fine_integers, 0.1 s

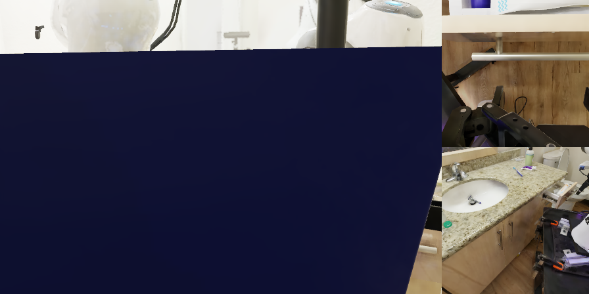R 414 -59 -36, 11 20 -97, 83 -55 -2, 88. Camera 57 -594 232, 19 96 -23, 98 -20 0
41373,-5880,-3609,-26518,-14161,-2905,8820

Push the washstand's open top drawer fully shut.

41947,-6792,-7713,-26582,-14549,-2744,8820
